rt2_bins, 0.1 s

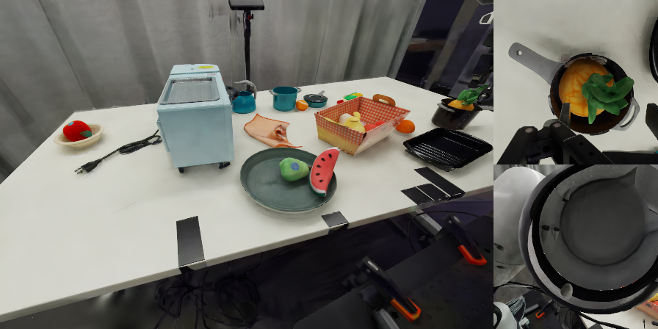R 466 -600 157, -7 0 -100, -16 99 2, 76. Camera 133 389 387, 73 -30 -62, -40 -92 -3

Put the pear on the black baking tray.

0 129 140 129 128 128 132 41
